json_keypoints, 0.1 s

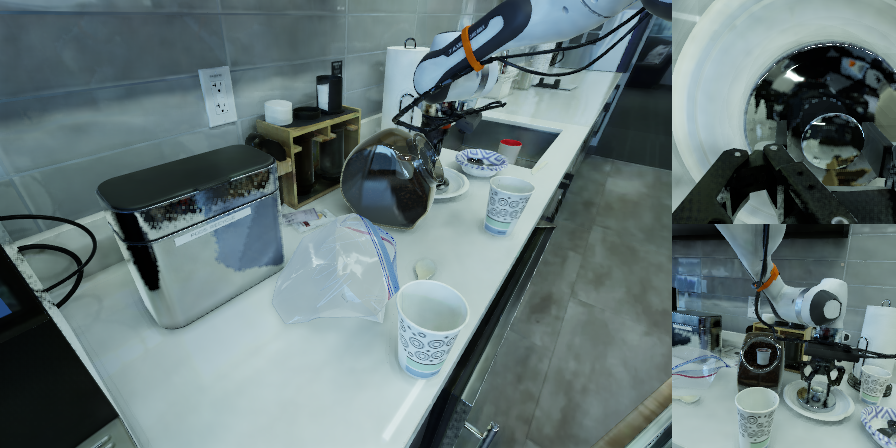R 715 -52 34, 0 -1 -100, -54 84 0, 57. Camera 82 568 413, 74 -39 -54, -46 -89 1
{"arm": {"points": [715.1, -51.6, 154.3, 735.9, -84.9, 34.5, 694.0, -19.8, 34.1]}}

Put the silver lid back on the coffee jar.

{"arm": {"points": [713.4, -51.5, 158.4, 734.5, -84.2, 38.4, 691.8, -18.9, 38.5]}}
